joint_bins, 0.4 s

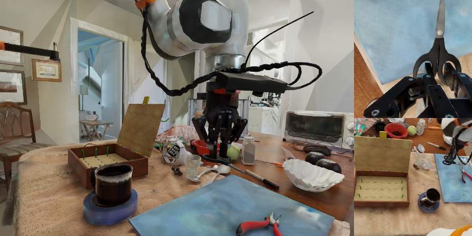R joints -35 14 17 -127 -5 141 -81, 522 -161 114, 0 2 -100, -92 40 0, 20. Camera 166 -401 233, 68 73 -9, 74 -68 3

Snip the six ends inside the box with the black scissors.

136 110 128 119 136 120 191 28
